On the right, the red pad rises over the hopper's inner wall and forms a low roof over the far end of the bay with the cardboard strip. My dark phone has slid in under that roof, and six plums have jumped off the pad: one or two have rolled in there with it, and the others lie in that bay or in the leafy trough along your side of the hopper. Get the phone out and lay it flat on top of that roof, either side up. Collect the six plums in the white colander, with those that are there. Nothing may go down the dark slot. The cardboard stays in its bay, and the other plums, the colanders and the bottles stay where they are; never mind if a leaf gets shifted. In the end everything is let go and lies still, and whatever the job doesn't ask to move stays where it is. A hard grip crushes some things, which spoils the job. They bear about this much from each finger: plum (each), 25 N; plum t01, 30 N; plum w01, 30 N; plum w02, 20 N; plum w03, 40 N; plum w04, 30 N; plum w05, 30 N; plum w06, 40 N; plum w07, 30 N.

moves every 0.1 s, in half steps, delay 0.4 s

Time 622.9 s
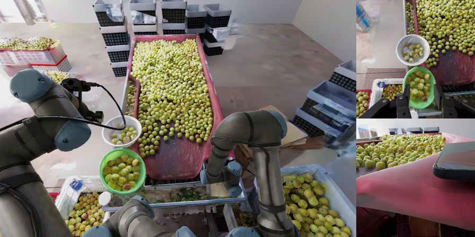C547 R562765413473528592596498529040 L421630364500588547600499501044

R500500500500500500494
hold
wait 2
R501502496496500499500
R501502494494500499500
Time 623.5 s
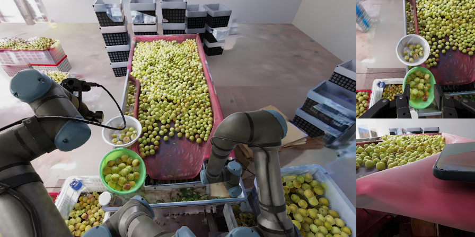C547 R562765413473528592596497529034 L421630364500588547600499501044

R502500489491500497500
R504500487493500497500
R505500483491502497500
R505500483491502497500
R507498479489502498500
R508498476489502498500
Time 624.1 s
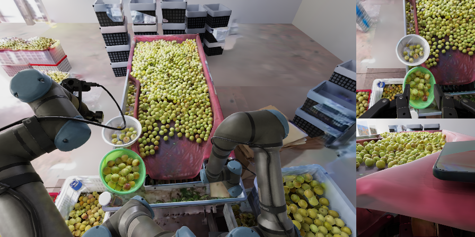C547 R562765412473531591596498529034 L421630364500588547600499501044

R507498470487502496500
R508498466487504496500
R507496460485504494500
R509498456483504497500
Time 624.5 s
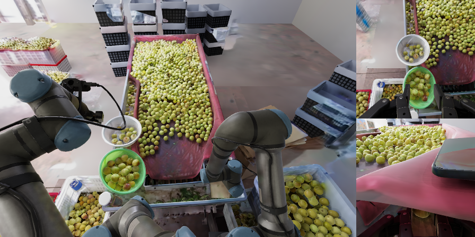C547 R563765409475537589596498528034 L421630364500588547600499501044

R508492452483504497500
R507486448486504498500
R506474442486502498500
R506468438484500499500
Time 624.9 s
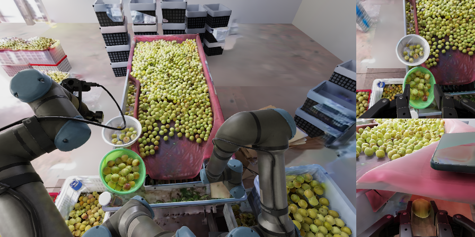C547 R565765402478546586596497526034 L421630364500588547600499501044

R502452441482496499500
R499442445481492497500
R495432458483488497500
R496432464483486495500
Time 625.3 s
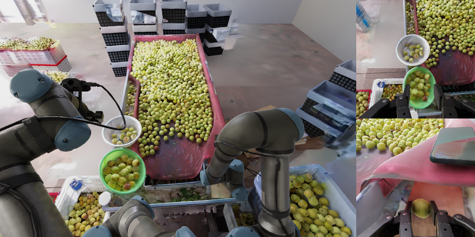C547 R566762392480555581597499525034 L421630364500588547600499501044

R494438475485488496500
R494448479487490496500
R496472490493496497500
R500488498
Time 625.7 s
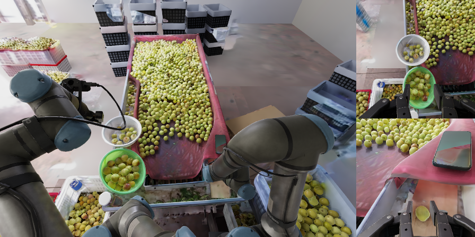C547 R566752382477564573595500530034 L421630364500588547600499501044

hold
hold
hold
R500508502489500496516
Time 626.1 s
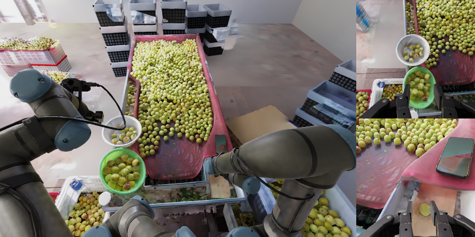C547 R565744379475570567594500535034 L421630364500588547600499501044

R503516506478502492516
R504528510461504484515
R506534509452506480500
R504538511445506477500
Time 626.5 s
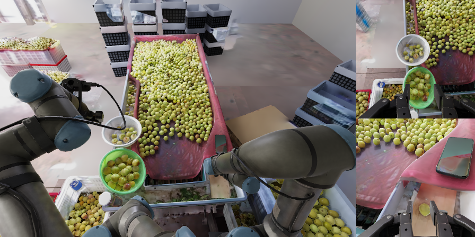C547 R565744379475570567594500535034 L421630364500588547600499501044

R506538509445506477500
R504544511448506478500
R506548509450506480500
R503548508467502487500
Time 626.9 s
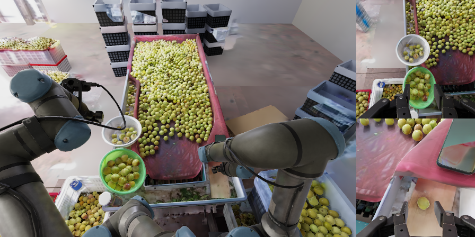C547 R566749381484586548594499533049 L421630364500588547600499501044

R503542506483500493500
R500526502
R500512502
hold
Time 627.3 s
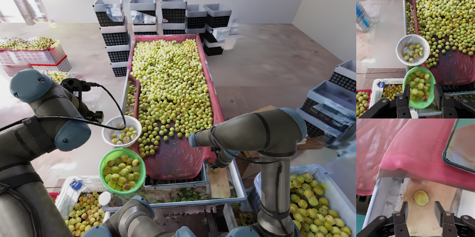C547 R567757383498598518595497530049 L421630364500588547600499501044

hold
hold
R500514502502502500500
R501526504504504501500
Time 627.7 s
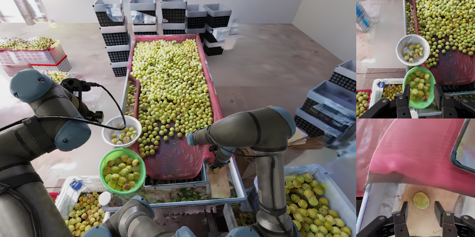C547 R567761384500599514595496530049 L421630364500588547600499501044

R501532506504504501500
R501528504
R501524504
R501522504
R501512504
R500506502
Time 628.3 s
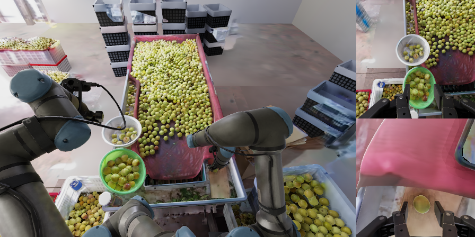C547 R567765384500599515596496529049 L421630364500588547600499501044

hold
hold
hold
R500500502500500500483
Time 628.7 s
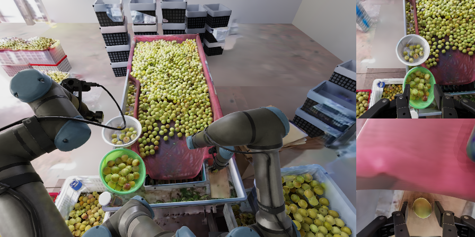C547 R567768384500599515596496529049 L421630364500588547600499501044

R500500502500500500483
R500500502500500500484
hold
hold
hold
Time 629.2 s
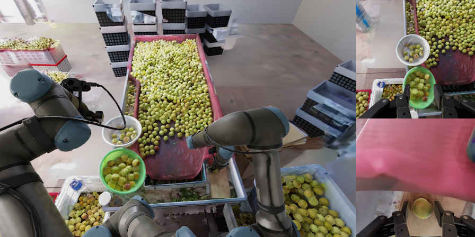C547 R567768385500599516596496529041 L421630364500588547600499501044

R500484498
R499468494
R500434490
R500414486
R500404486
R498410488
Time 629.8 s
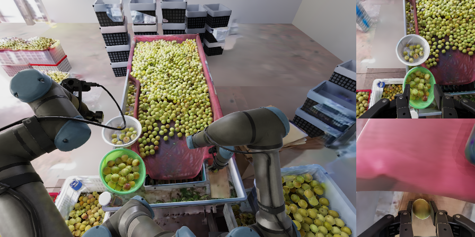C547 R567767385500599515596496529033 L421630364500588547600499501044

R498434490
R499452494
R499478496
R500488500
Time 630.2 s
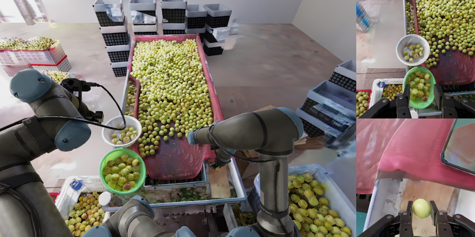C547 R567753382500599515596496528033 L421630364500588547600499501044

hold
hold
R496480499
R493460497
